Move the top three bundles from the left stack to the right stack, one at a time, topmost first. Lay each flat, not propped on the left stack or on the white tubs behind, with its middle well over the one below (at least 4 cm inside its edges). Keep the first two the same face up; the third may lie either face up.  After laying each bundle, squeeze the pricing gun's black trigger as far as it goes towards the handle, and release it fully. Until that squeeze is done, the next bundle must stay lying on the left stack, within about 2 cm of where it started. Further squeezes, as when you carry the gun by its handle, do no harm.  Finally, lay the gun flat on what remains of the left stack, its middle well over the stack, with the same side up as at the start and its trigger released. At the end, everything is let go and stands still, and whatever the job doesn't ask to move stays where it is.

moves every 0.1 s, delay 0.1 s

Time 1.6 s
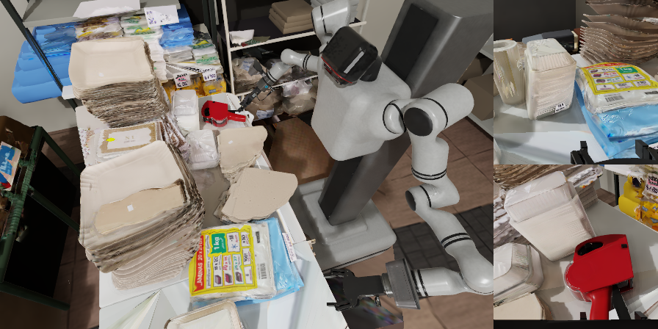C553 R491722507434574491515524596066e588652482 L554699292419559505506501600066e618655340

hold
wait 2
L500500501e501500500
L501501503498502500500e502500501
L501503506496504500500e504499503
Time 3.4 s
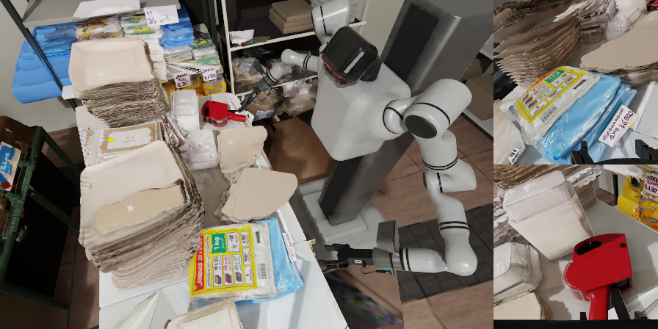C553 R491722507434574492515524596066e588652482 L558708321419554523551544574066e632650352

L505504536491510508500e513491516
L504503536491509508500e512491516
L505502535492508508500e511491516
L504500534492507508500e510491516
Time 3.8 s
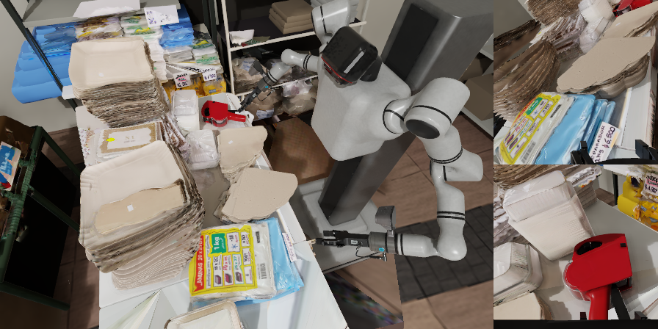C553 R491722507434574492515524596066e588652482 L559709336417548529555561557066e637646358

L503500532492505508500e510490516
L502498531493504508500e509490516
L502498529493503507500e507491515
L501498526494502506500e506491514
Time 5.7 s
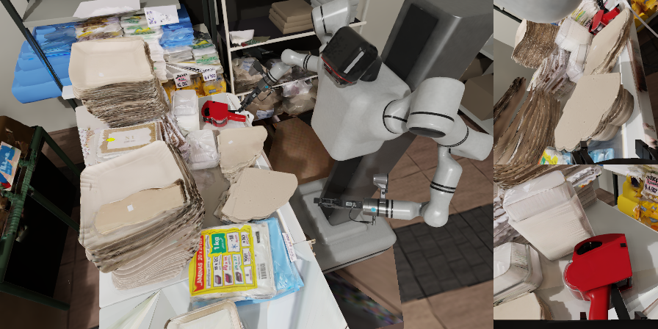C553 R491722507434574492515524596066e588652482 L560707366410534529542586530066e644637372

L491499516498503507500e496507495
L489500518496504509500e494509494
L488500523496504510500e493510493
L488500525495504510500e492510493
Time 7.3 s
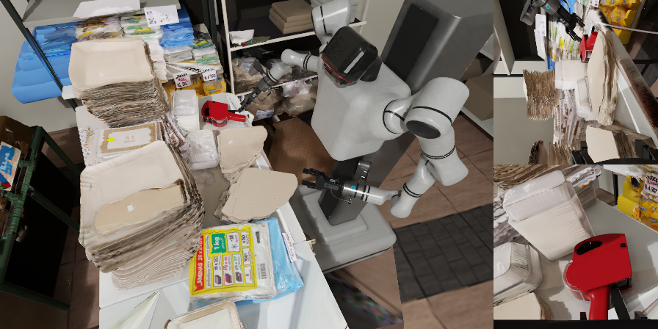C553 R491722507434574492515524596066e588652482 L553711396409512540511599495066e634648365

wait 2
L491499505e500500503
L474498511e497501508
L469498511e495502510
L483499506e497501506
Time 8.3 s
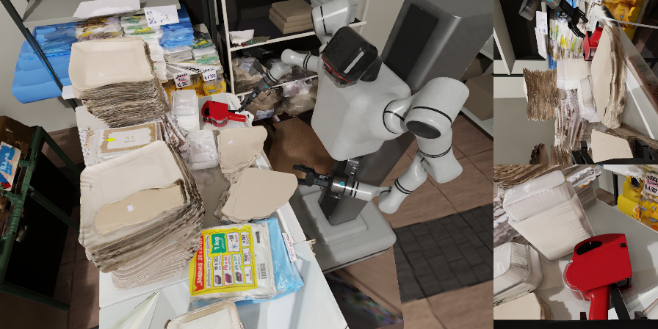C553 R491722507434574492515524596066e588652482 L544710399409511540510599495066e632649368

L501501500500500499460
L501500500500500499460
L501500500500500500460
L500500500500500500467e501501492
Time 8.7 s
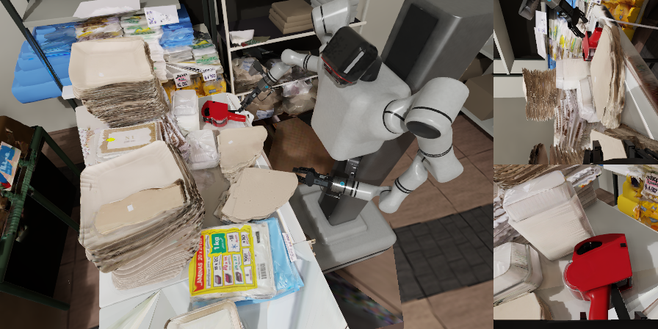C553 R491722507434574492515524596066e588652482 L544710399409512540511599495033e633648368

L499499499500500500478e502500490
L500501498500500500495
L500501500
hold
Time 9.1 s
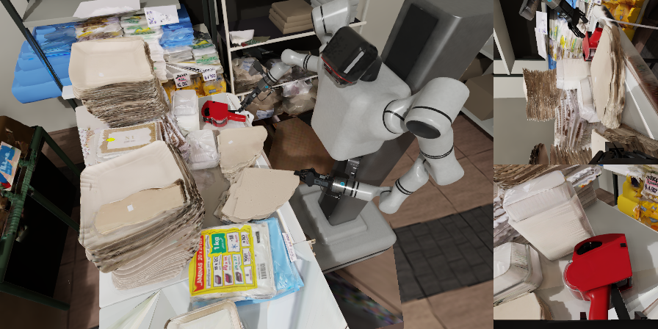C553 R491722507434574492515524596066e588652482 L544710399409512540511599495002e633649366

hold
hold
hold
L501494500501500503498
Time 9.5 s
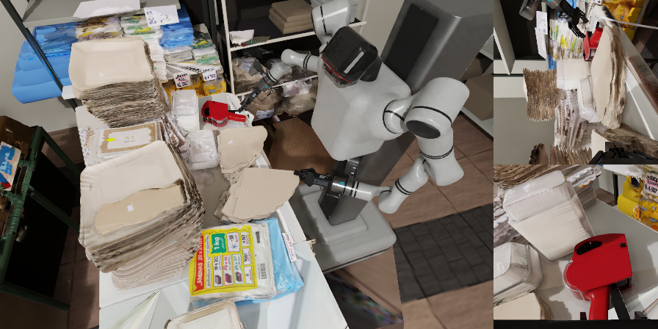C553 R491722507434574492515524596066e588652482 L544710399409512540511599495002e633649365

L500487500502500506498
L498485499503500507498
L498485499503500506498
L499484500503500505498
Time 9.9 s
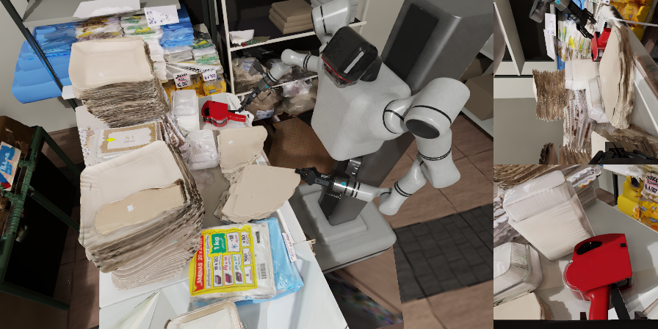C553 R491722507434574492515524596066e588652482 L544706399409505540504600498002e631650364

L499483500502500505498e500501492
L499483500502500506498e499501491
L500491498502500503498
L500496500
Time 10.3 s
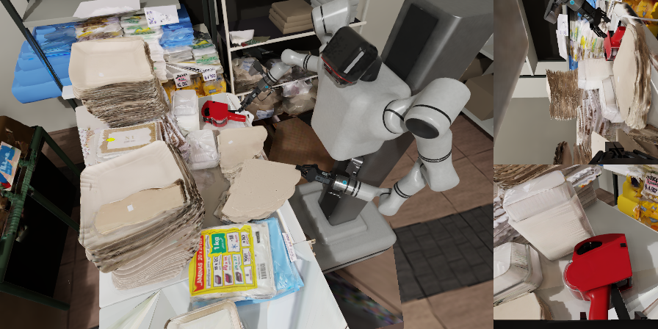C553 R491722507434574492515524596066e588652482 L544700399409498540498600501002e631650362

L500498500
hold
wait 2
L499499504500501501498e498501499
L496498513502507501498e493504495
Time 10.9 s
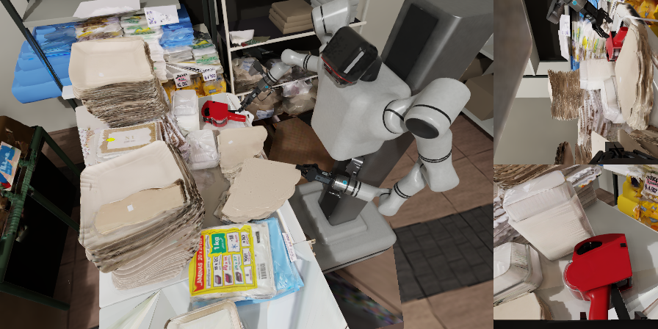C553 R491722507434574492515524596066e588652482 L544700399409497541497600501002e630651361

L491498524504514500498e487508489
L489499534503520500498e481511483
L491500542503525500498e473513480
L493503546501529499498e466514478
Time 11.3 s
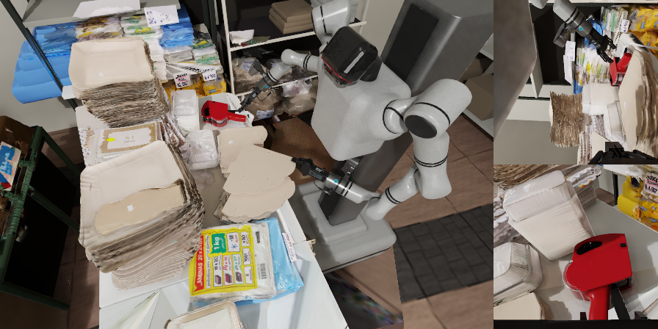C553 R491722507434574492515524596066e588652482 L541700410420495560500600508002e625654357

L495506546497530498498e462512477
L497509543494530498498e459510478
L499513538491529497498e455507481
L497515532487526498498e454504484
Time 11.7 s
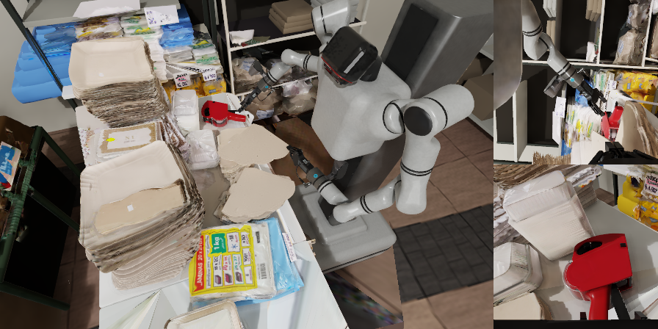C553 R491722507434574492515524596066e588652482 L540704429452502588509600503002e609658348

L494515525486522500498e455500487
L492515519485518501498e457498490
L490513515486515502498e462496494
L490509510488511504498e467495497
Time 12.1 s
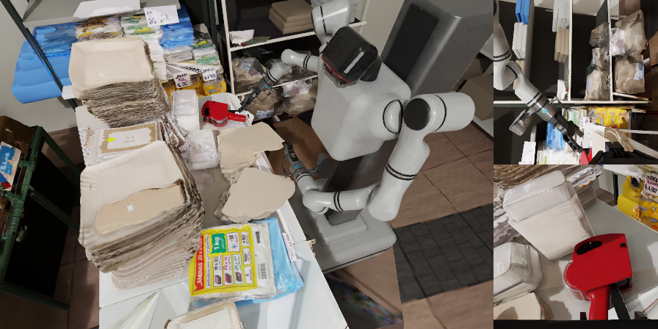C553 R491722507434574492515524596066e588652482 L537710438480521596509598480002e592659343

L490506507491507503498e476496499
L494503504495505502498e485497501
L496502502498502502498e493499501
hold
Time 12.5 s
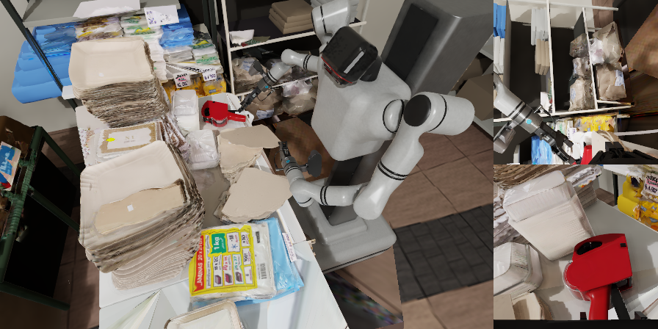C553 R491722507434574492515524596066e588652482 L534712440488531594504595469002e584657342

hold
hold
hold
R496505501 L500504502497500499540
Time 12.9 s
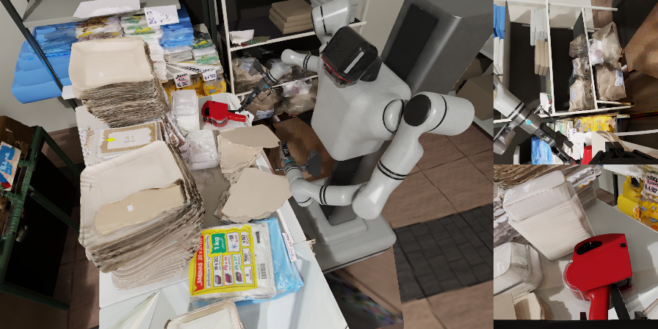C553 R491722507434574492515524596066e588652482 L534713441488531594504595469002e583657342

R492509501 L500508503494500499540
R491508501 L500508501494501500540
R491507501e498495517 L500510500493500500534
R490509502e498494520 L500511501492500500521
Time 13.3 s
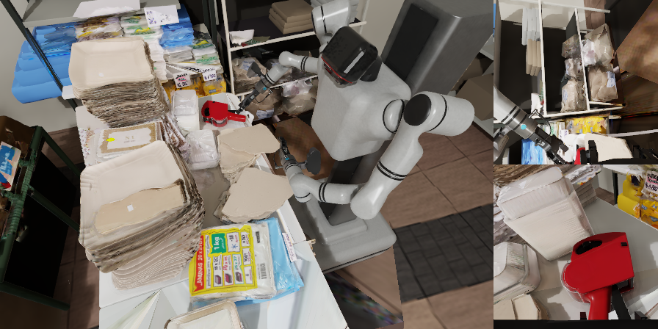C553 R488725506434574491515525596066e586653483 L534715442489538592506593463050e582657341

R494508506 L499509501494500501509e487494491
R492508504 L499504499e488494491
R490510500 L498501498
R491508501e493498512
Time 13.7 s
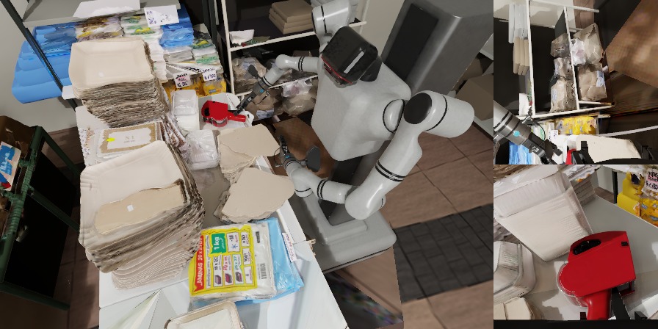C553 R486728508434575492516524596066e585652488 L534718443488543589505590457064e579655338

R494504498e498496511 L502500495499500500500
R497501499 L504501491498500499500
R499501498 L505502488497500499500
R499501497 L504502489497500500500e496493486
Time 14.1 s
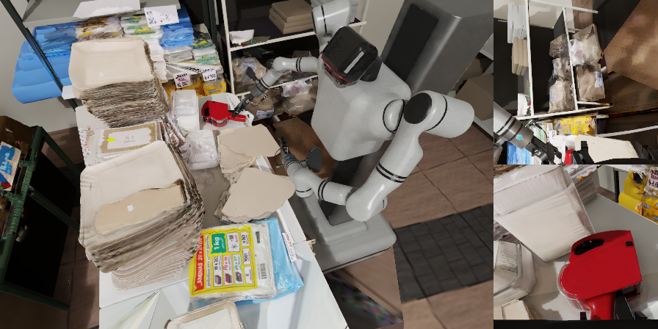C553 R483731507434574492515524596066e583651491 L535718441489545589506589456064e579654336

R499501497 L502501493e495494490
R498503499504499500500e501497505 L500500493
R496504499507499499500e501498503 L502500493
R497504501508500499500 L504501493
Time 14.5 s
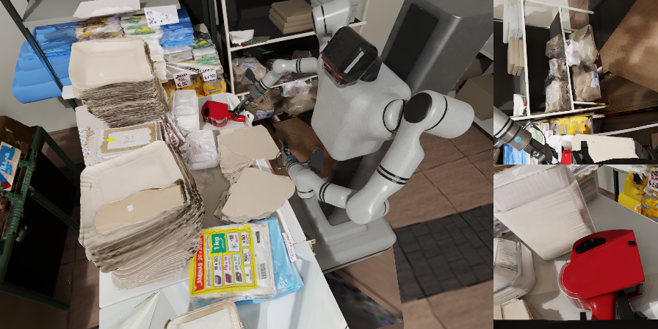C553 R482732506434575494515521597066e583651491 L536718438489547588506588454064e578652332

R497504500508500499500 L504500494
R498503496504499499500 L503500496
R498502497503499500500e500498505 L502498497501501500500
R498502500503500500500e501497506 L502496498502501500500
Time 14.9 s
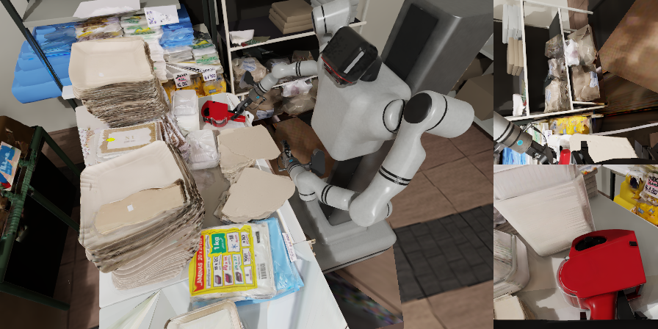C553 R482733506435576500516513598066e583652488 L537718436489546588505589454064e579652330

R499501503504499499500 L501497497502499500500
R499501502503500500500 L501498497502499500500
R498501499502500500500 L501497497502500500500
R499501499502500500500e500499503 L501497497502500500500
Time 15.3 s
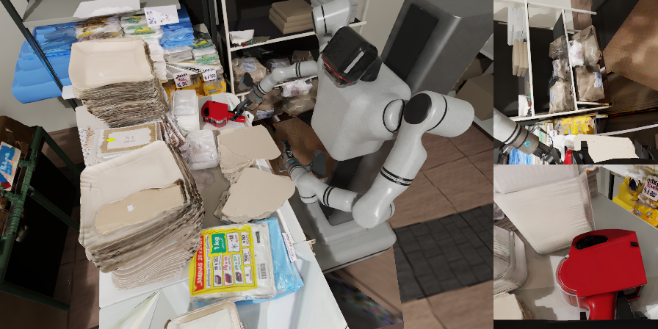C553 R482734506436576504516508598066e583652489 L538716435489544589505590456064e581653330

R498500499502500500500e500498506 L501497498
R499501502503499500500 L501498497502500499500e499498497
R499501502503499500500 L501497498
R500502500503500499500 L501498497502500500500
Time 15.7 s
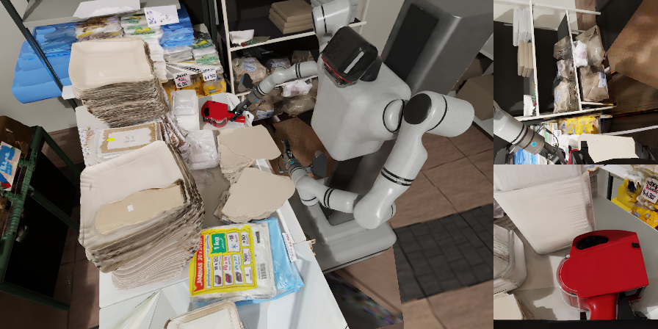C553 R481734506436576506515506599066e583652489 L538715435489541590505591459064e582653330

R499501499 L501498498
R498501498502500500500e499498505 L501498498502499499500
R498501500e499498507 L501497499
R499500502504498500500 L501498498502500500500
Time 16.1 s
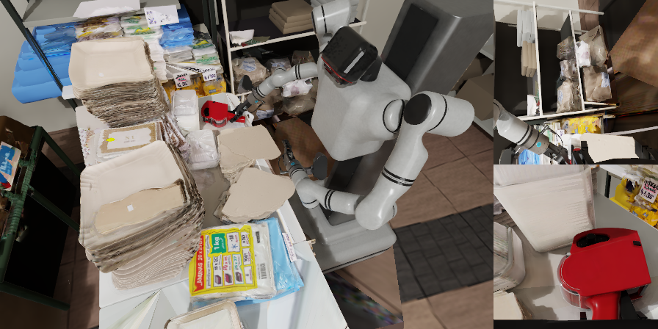C553 R481735505436577508516503599066e583652489 L538714434488539591505592461064e583653330

R499501502 L501497498
hold
hold
hold
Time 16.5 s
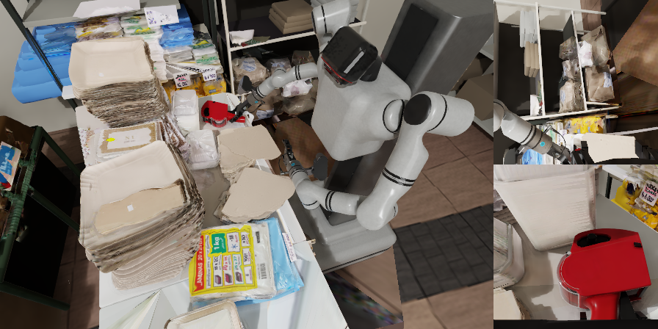C553 R481736506436576509515501599066e582652488 L538713434488538592504593463064e583653330

hold
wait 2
R500500500500500500460
R500500500500500500460
R500500500500500499460
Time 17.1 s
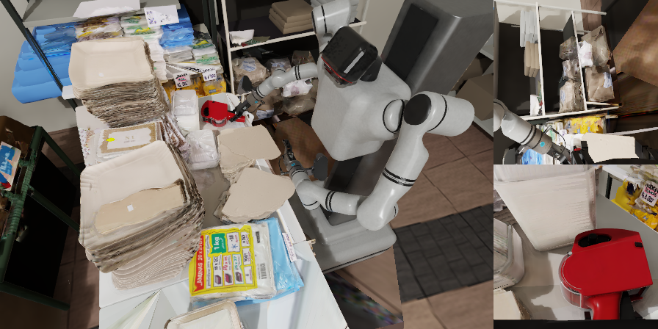C553 R480736506436576509515501599053e582652488 L538713433488538592504593463064e583653330

R501500500500500499460
R501500500500500500460
R500500500500500500460
hold
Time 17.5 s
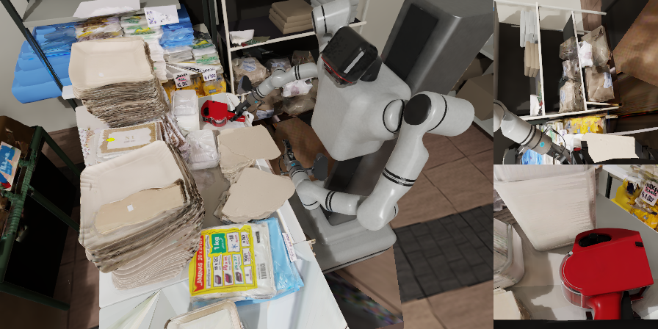C553 R480735506436577509515500599051e582652488 L538713433488538592504593463064e583653330

R500500500500500500516
R500500500500500500516
R500500500500500500513
hold
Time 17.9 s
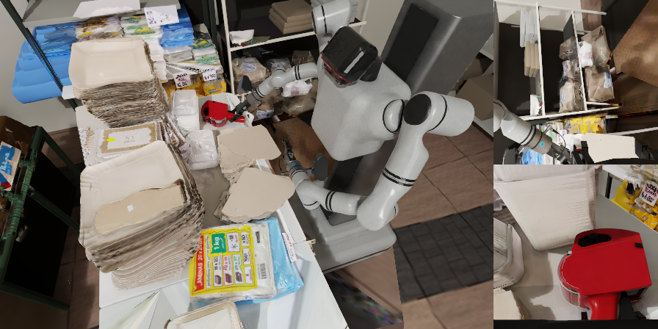C553 R480735506436577510515500599064e582652488 L538713433488538592504593463064e583653330

hold
hold
L500500500501499500500e502501501
L502500497503497499500e508502501
L505502494504495498500e516504501
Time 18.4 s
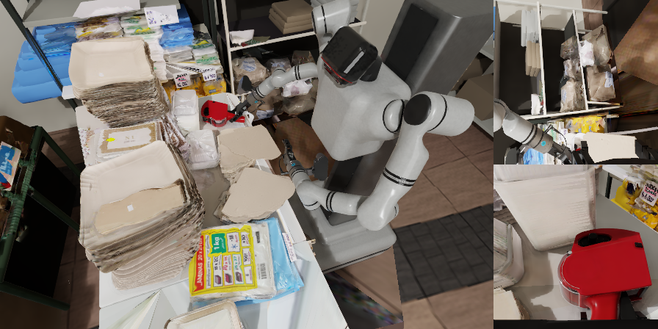C553 R480735506436577510515500599065e582652488 L538713433487536592505593464064e585653330

L506501491506492497500e524505502
L505500486508489497500e531505504
L505500482510485497500e536504506
L504499479510482498500e540503508
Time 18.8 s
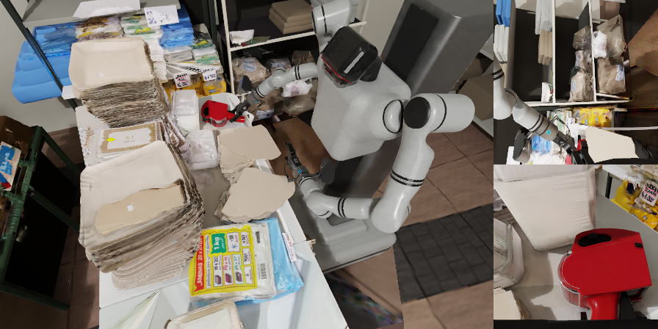C553 R480735506436577510515500599065e582652488 L541713429477527593511596474064e595655331

L503500474509479498500e544501511
L502501468508476499500e545498514
L504504462505474499500e545495517
L506507458502473500500e543493519
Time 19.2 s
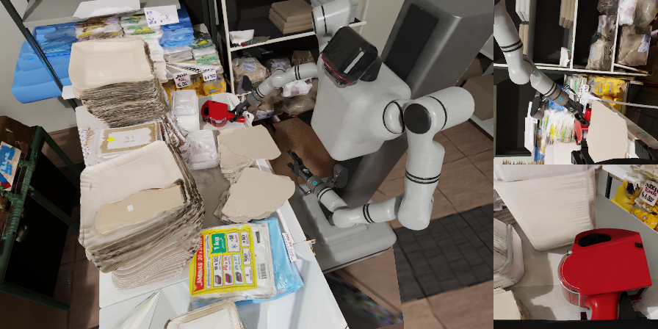C553 R480735506436577510515500599065e582652488 L542712418449517585516598490064e612655336

L509510455500473500500e539491521
L513511453498473499500e536489522
L516510455495475498500e532488521
L518511459494478498500e527487520
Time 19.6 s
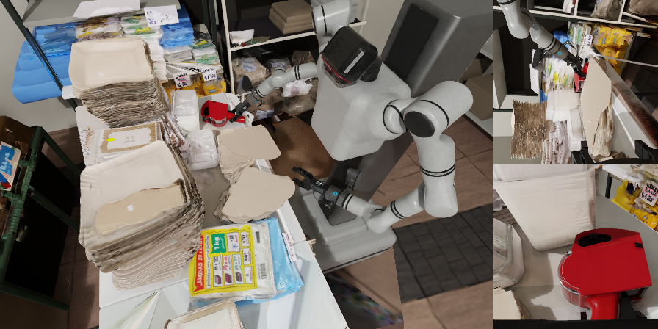C553 R480735506436577510515500599065e582652488 L546716399422517560517598494064e627651344

L519510464494482498500e520490517
L516508474495487498500e515492513
L510504485497492498500e509494508
L504502493499497499500e504497503
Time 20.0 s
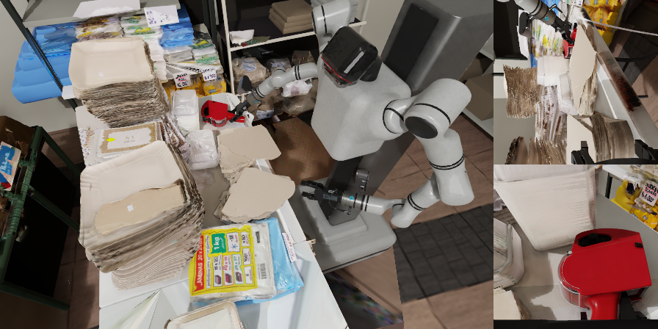C553 R480735506436577510515500599065e582652488 L552719387411523539521597491064e635647349

L501501498
hold
hold
hold
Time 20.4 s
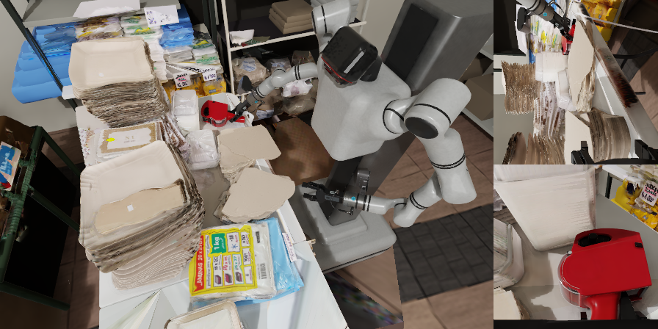C553 R480735506436577510515500599065e582652488 L553719385411524538522597491064e636647350

L494503502
L489504504
L486504505
L487504505
L486503506
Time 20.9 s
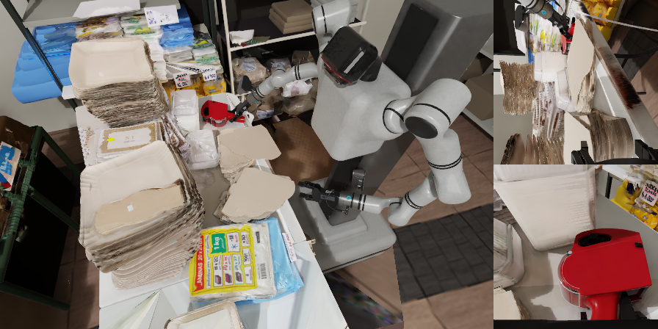C553 R480735506436577510515500599065e582652488 L549721387411524538522597491064e634648351

L486503505
L489502504
L494504502
L497507501
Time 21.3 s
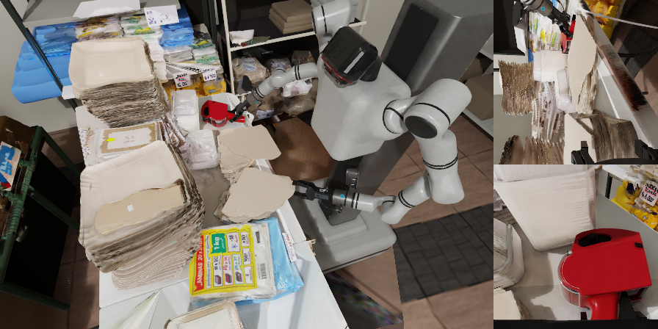C553 R480735506436577510515500599065e582652488 L545722389411524538522597491064e631650352

L497506500
L497504500
L504503501
L509503502
